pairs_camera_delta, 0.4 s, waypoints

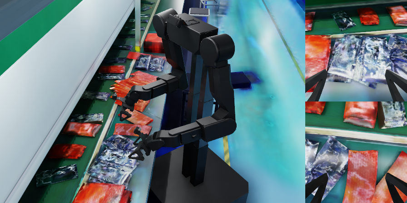R -173 74 1814, -47 73 50, 2 -55 83, 99. L -97 241 1555, -82 39 42, 18 -51 84, 99. Base. Camera 1225, 0 -83 -56

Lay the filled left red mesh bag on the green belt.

R: position x=+39 y=+12 z=+14 rotation rx=-0.5 ry=+6.4 rz=-0.4 grip=-1 | L: position x=-3 y=-16 z=+38 rotation rx=+1.1 ry=+8.2 rz=+5.9 | base forward=+0 left=+0 turn_left=+0.0
